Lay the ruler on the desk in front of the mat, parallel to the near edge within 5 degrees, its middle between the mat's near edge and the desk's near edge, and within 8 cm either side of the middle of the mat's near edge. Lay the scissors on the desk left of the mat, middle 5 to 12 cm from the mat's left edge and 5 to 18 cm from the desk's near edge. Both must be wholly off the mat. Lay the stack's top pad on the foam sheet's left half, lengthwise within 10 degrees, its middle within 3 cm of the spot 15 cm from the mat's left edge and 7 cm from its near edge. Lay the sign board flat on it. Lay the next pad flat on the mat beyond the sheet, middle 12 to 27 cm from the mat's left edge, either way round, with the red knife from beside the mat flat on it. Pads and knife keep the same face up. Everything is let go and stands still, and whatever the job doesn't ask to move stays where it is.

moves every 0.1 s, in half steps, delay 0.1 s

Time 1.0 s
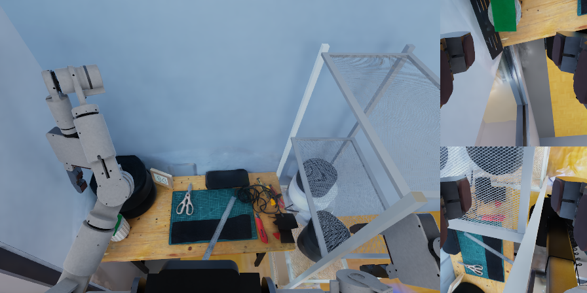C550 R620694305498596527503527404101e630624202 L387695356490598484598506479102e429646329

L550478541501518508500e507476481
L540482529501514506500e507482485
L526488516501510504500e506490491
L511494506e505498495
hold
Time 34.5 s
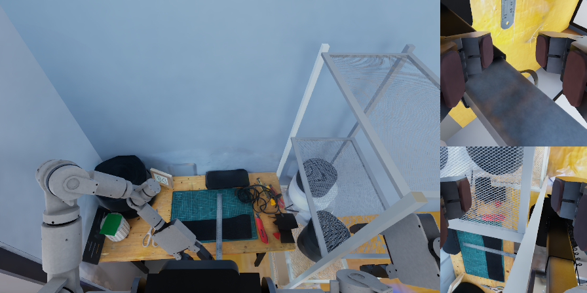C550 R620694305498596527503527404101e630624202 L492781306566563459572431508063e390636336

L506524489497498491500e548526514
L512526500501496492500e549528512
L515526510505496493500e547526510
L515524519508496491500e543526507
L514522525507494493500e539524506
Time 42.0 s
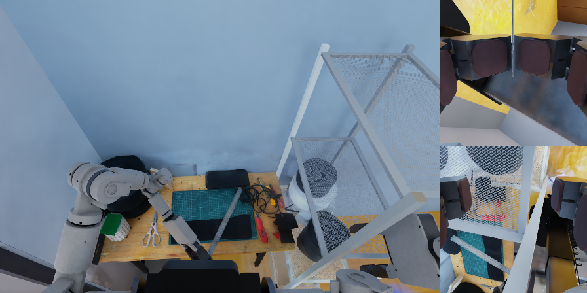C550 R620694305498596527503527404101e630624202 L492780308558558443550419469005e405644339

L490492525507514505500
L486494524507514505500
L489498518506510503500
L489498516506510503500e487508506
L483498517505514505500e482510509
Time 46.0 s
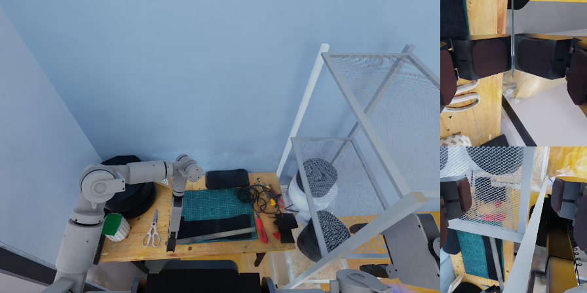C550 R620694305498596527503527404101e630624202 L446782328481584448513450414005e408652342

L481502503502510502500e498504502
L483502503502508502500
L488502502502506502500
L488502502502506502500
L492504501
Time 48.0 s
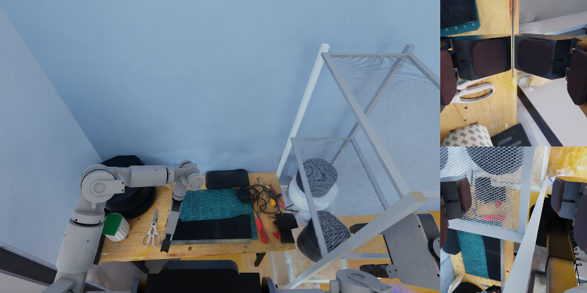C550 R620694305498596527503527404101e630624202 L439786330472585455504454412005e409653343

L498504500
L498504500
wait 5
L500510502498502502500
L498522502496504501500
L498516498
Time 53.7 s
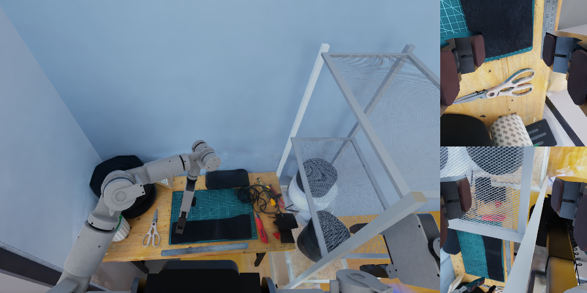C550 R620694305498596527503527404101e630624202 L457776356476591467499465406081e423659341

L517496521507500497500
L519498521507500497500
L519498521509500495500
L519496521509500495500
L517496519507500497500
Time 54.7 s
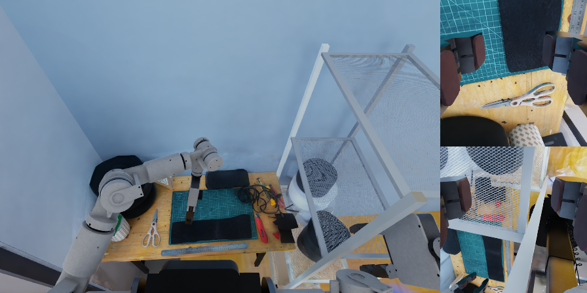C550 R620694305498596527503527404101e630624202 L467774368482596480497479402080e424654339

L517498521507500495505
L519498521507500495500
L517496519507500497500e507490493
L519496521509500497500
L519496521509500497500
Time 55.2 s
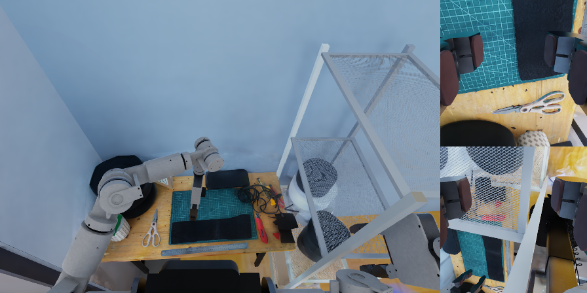C550 R620694305498596527503527404101e630624202 L472773373486598486496485401085e425652338

L519498521507500497500
L519498519507500497500
L519498519507498497500
L517496521509498497500
L517498519509500495500e499486494
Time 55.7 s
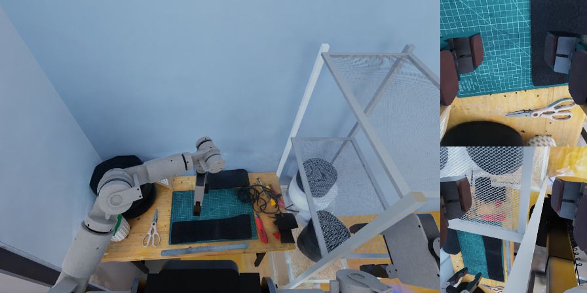C550 R620694305498596527503527404101e630624202 L476772379488599493497493400085e426651337

L517498519507500495500
L517496521507500497500
L519498519507500497500
L519496521507500497500
L517496521507500497500
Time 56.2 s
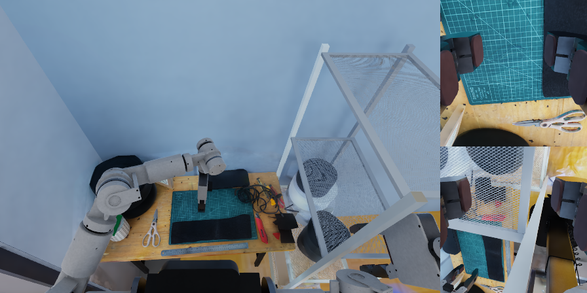C550 R620694305498596527503527404101e630624202 L481772384492600500497499400085e426649336

L519498519507500495506
L519498521509500497506
L517496521509500497500
L519498519507500495500
L517498519507500497500
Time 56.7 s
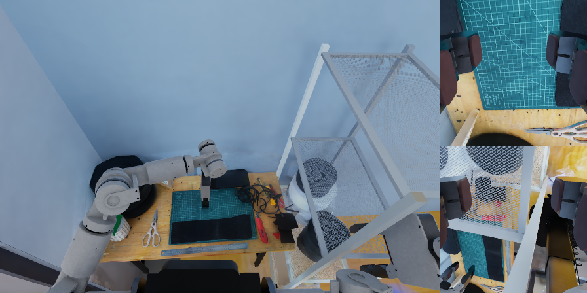C550 R620694305498596527503527404101e630624202 L487771390495600507497507400089e426649336

L519496521507500497500
L519496521507500497500
L517498519509498497500
L513500510e501492496
L509498509502500498500
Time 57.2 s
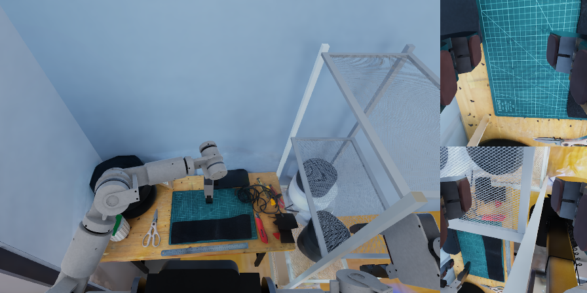C550 R620694305498596527503527404101e630624202 L491770395498599513498513401090e426648336

L512498514505500497500
L512498514505500497500e501492496
L510498512504500499500
L510498512504500499500
L511500510504500499500
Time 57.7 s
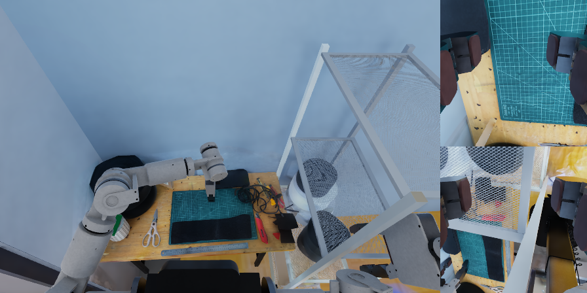C550 R620694305498596527503527404101e630624202 L494769398500599517498517402090e426648336

L509500509504500499500
L507500507
L507500507502500498500
L507498509e499492496
L505500505502500498500
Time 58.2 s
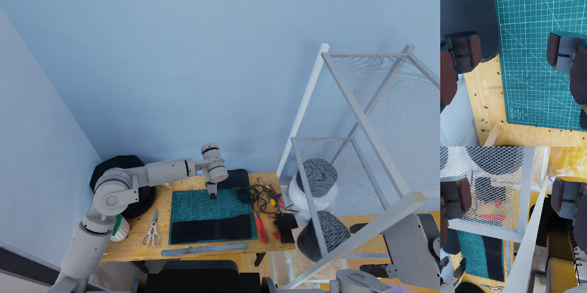C550 R620694305498596527503527404101e630624202 L496769401501598521498521402090e426648336

L505498505e501492496
L503500505
L505500507502500498500
L505500505e499492496
hold
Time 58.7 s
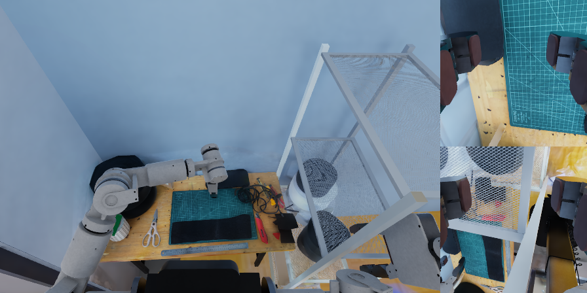C550 R620694305498596527503527404101e630624202 L498769402503598522498522402090e426648336

L501500504
L503500505502500500500
L504500503
L504500503
L504500503502500498500e499492496
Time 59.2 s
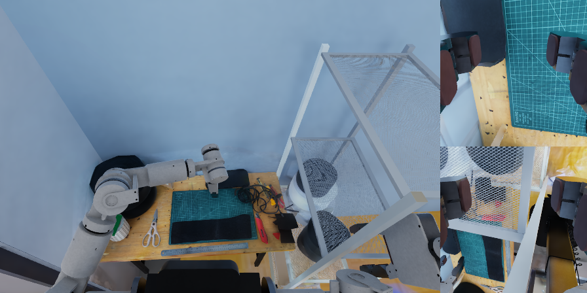C550 R620694305498596527503527404101e630624202 L498768404502597523498523403090e426648336

L504500503e499488494
L500502502
L503500505
L504500503
Le500494498
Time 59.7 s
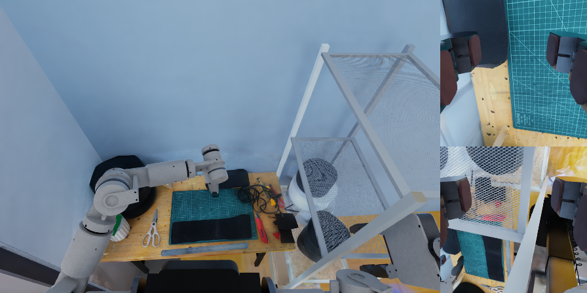C550 R620694305498596527503527404101e630624202 L499768404503597524498524403090e426648336

Le499490496
Le499490496
Le499490496
L498506500516498499500
L498514502533498499500
L490514496536502504492
L490512498538500504492e517464470
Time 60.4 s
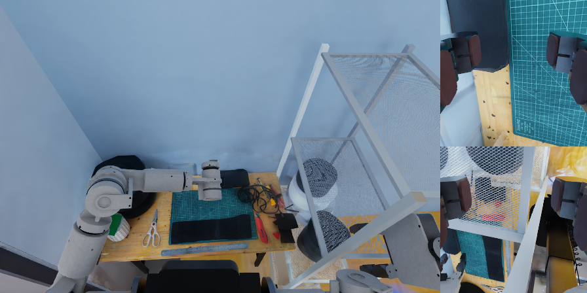C550 R620694305498596527503527404101e630624202 L500771404504593538501538407084e425643334

L492514499538500504496
L497518493534502503500
L499522492532502501495
L499524492533502499500
L500526490535502500496
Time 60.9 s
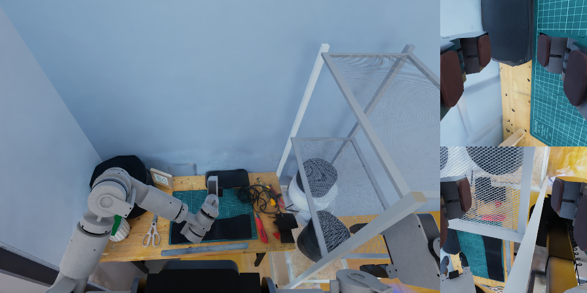C550 R620694305498596527503527404101e630624202 L497773406501573568501568427070e427650335

L500528490535504500494
L502534486526500500496
L499532492520496501500
L497532493516494501500
L497524493512496502500
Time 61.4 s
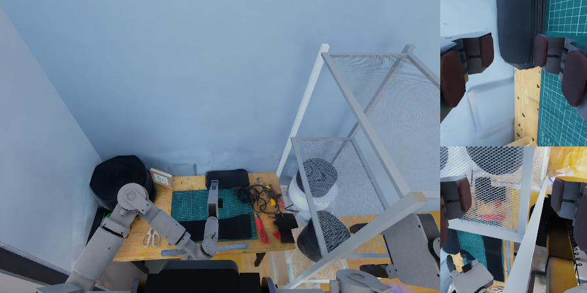C550 R620694305498596527503527404101e630624202 L498776406501551586500586449060e427692343

L499522496506498501500
L500514502504500501500
L499510504506500501500
L499508504
L497512504504498499500
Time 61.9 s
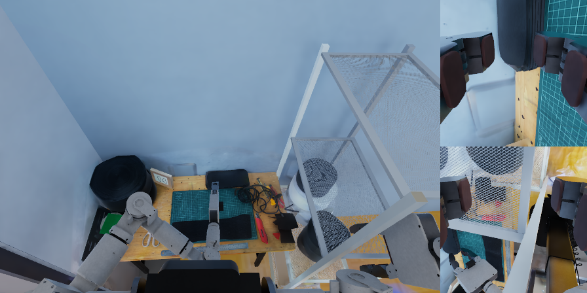C550 R620694305498596527503527404101e630624202 L498780406500545589500589455059e427711340

L499506506
L498510502504500501500
L500504502
L500506502502500500500
L499504504
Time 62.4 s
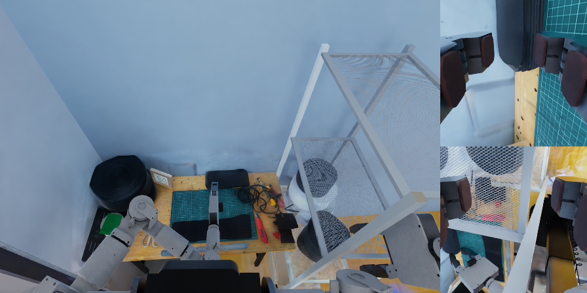C550 R620694305498596527503527404101e630624202 L497781408500541591500591459059e426716339

L500506502504500501500
L500504502
L500508500502500500500
L500504502504500501500
L500504502
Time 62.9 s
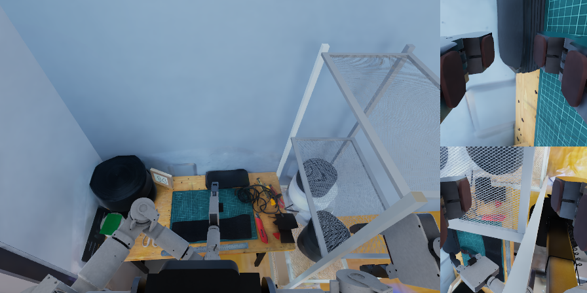C550 R620694305498596527503527404101e630624202 L498782408500539592500592461059e426719337

L499506504502500500500
L499504504504500499500
L500504502
hold
hold
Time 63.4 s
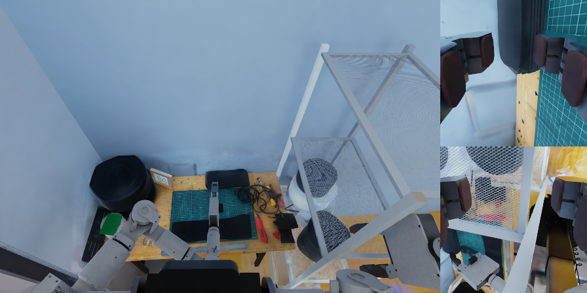C550 R620694305498596527503527404101e630624202 L498783409500536593500593464059e426722336

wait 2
L500504512
L500506522
L497506528
L499504518
L498506512500500500495e503486505
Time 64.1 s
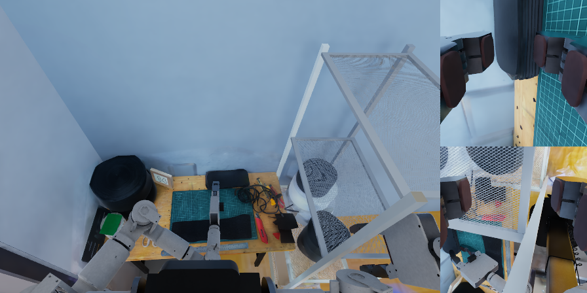C550 R620694305498596527503527404101e630624202 L499785412500537593500593463059e426722336

L500506510500500500495e504488503
L499506506502500502490
L500512500500500500491
L500510498500500500489
L499510496500500500487
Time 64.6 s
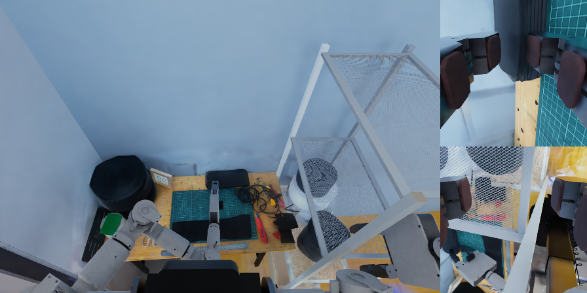C550 R620694305498596527503527404101e630624202 L498787414500536593500593464035e425721337

L500504500500500500488
L499498506500500500494
L499492508500500500493
L499492508500500500492
L501486506
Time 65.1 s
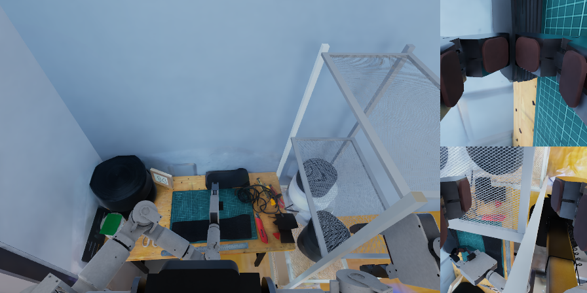C550 R620694305498596527503527404101e630624202 L498788414500536593500593464006e425722337

L499482504e505474509
L500478502500500500505e507470509
L502470502
L500470500500500500505
L500472500
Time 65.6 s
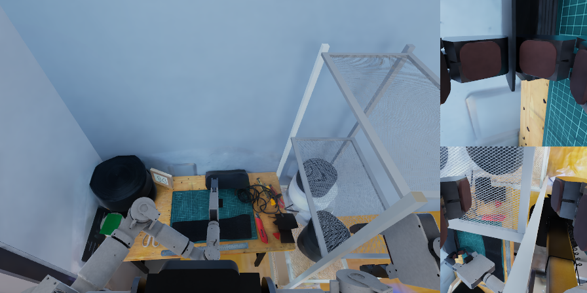C550 R620694305498596527503527404101e630624202 L497782415500537593500593463004e426717339

L500484500
L500496500e506486503
Le506490501
hold
hold
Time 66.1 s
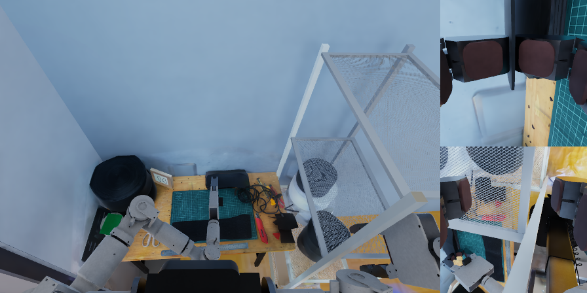C550 R620694305498596527503527404101e630624202 L497779415499537593500593463004e426714340

hold
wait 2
L501488496492500501500
L499476492484500499500
L501468494480500499500e488438522
L501470494482500499500e502388523
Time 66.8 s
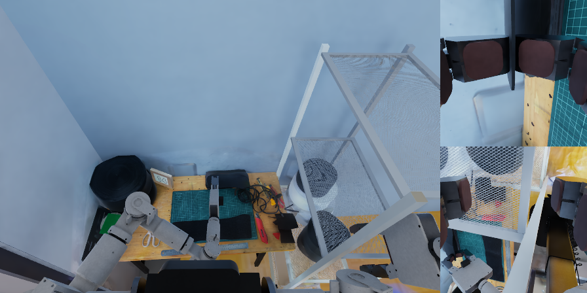C550 R620694305498596527503527404101e630624202 L498777414500544590499590456004e425707341

L501466494484500499500
L497462495482500499500
L494458497482500499500
L494458499486502500500
L489468494488498498500
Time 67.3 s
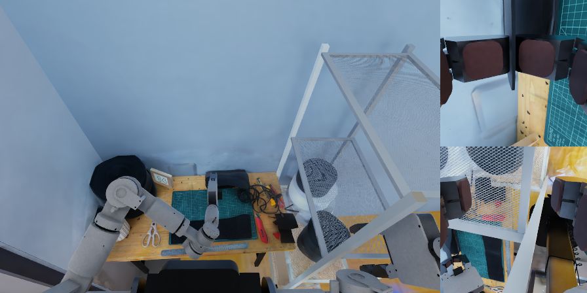C550 R620694305498596527503527404101e630624202 L496771411499561579501579439004e426670343

L481478491488496498500
L480480489488496498500
L480480489488494498500
L480482489488494500500
L489488494492498501500
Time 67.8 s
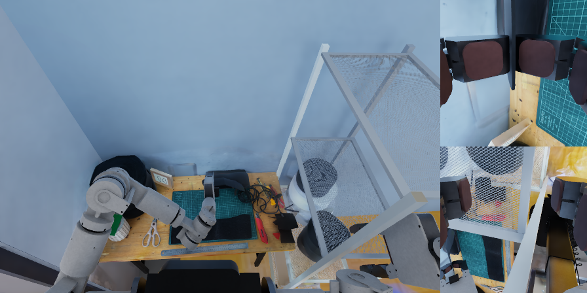C550 R620694305498596527503527404101e630624202 L491768407497571571504571430004e424648336

L489488494494498497500
L482492487490496496500
L476490486488494498500
L478488486488494498500
L480488489488496498500
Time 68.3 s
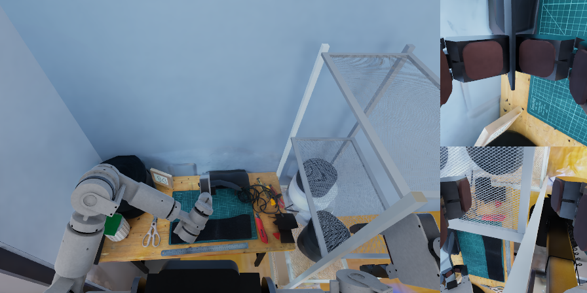C550 R620694305498596527503527404101e630624202 L486766403496577564508564423004e421638332

L482490489490496496500
L482492487490496496500
L480492485490496498500
L481492483488496498500
L481494483488496498500
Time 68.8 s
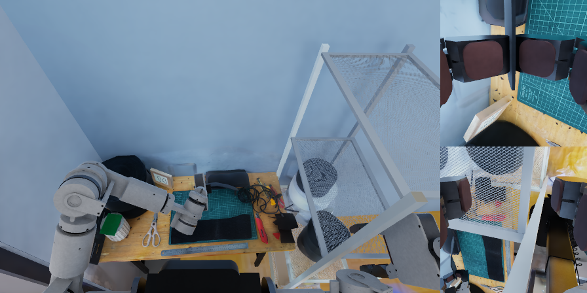C550 R620694305498596527503527404101e630624202 L481764399495583555512555417004e415632330

L483494483490496496500e485470479
L481494483490496496500e488466476
L482492489492498499500
L486496486492498499500
L485500479492498499500e493478483
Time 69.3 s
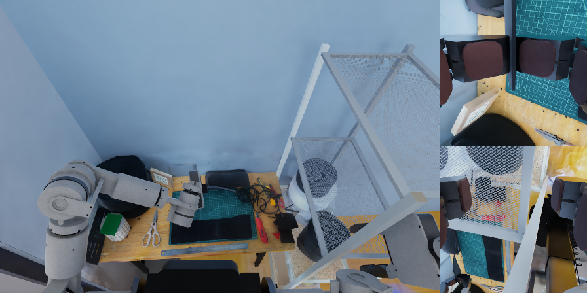C550 R620694305498596527503527404101e630624202 L477763394496588547515547413004e411626327

L485502477492500499500e496472475
L483498479494500499500
L483500477492498499500
L485500477492498499500
L485500477492498499500e495478479
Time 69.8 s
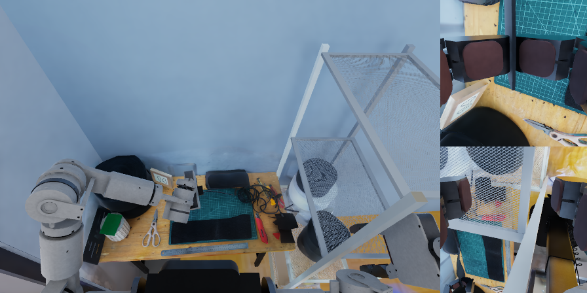C550 R620694305498596527503527404101e630624202 L473763388497591540517540410004e407622324

L485502477492500499500e498472473
L485500481494500499500
L485502477492500499500
L488504476492500499500e493482483
L488504476494500497500e500478476
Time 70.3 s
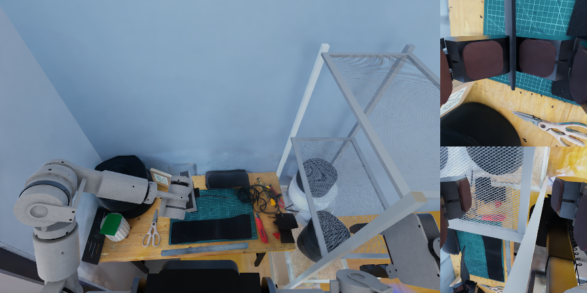C550 R620694305498596527503527404101e630624202 L470764382498594533518533407004e405619321

L485500479494500499500
L483502477492500499500
L488504476494500497500e494486485
L488504476494500499500e502482478
L489498490
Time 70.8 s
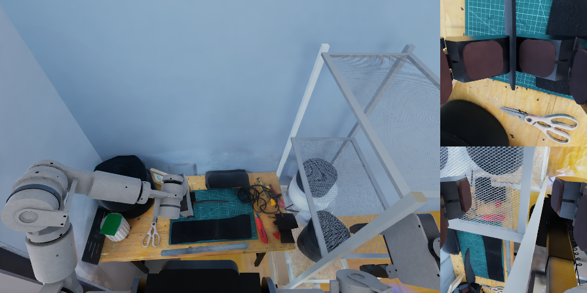C550 R620694305498596527503527404101e630624202 L467765374500596527518526405004e402615318

L492502487496500499500
L489504480494500499500
L488504476492500499500e499486484
L488504476492500499500e504484478
L485502481494498499500
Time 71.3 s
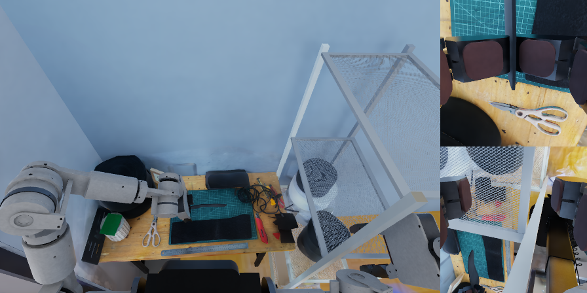C550 R620694305498596527503527404101e630624202 L464766369501598521518521404004e401613316

L485504477494498499500
L488504476494500499500
L486504473492500499500e494488485
L492502485e507486479
L491504492498500500500
